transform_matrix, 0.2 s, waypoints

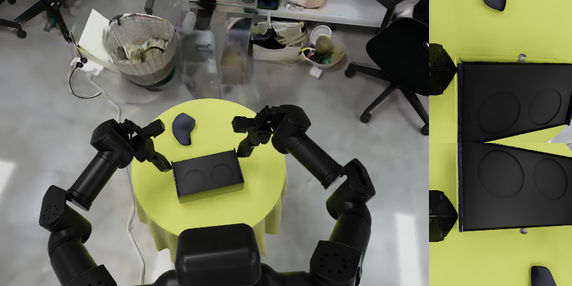R 522 -139 64, -11 40 -91, 99 11 -7, 0. L 498 141 61, -17 -44 -88, -96 -12 24, 0. Camera -34 -4 1240, 46 -3 -89, -10 -99 -2
right matrix: -0.071 0.991 -0.112 0.522 0.912 0.110 0.395 -0.139 0.404 -0.074 -0.912 0.064; gripper: 0.000
left matrix: 0.212 -0.963 -0.167 0.498 -0.890 -0.120 -0.439 0.141 0.403 0.242 -0.883 0.061; gripper: 0.000

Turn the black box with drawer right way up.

right matrix: -0.196 0.972 -0.126 0.524 0.875 0.231 0.425 -0.106 0.443 -0.026 -0.896 0.070
left matrix: 0.264 -0.952 -0.156 0.463 -0.848 -0.152 -0.508 0.130 0.460 0.267 -0.847 0.071
